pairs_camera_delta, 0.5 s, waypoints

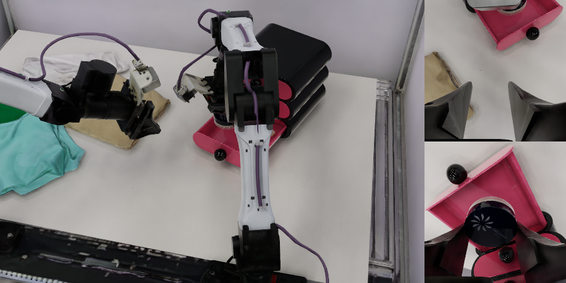R 41 -63 1423, -20 77 61, -38 -63 67, 63. L -137 -49 1368, 78 1 63, 44 71 -55, 50. Camera 1048, 0 -72 -70

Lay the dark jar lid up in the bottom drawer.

R: position x=+0 y=+2 z=-1 rotation rx=-0.6 ry=+0.0 rz=-0.1 grip=-13 | L: position x=-7 y=+7 z=+8 rotation rx=-8.7 ry=-4.5 rz=-4.4
